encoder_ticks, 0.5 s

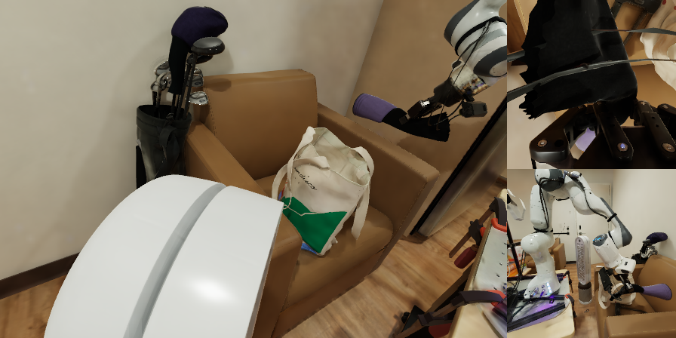R joints -17 13 -13 -139 89 162 -101, 456 -279 154, 53 1 -85, 19 97 13, 31. Camera 271 668 486, 54 -60 -59, -69 -71 9
1850,2193,1900,461,3065,3889,903,31

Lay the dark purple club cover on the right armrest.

1827,2376,1885,605,3417,3857,528,15
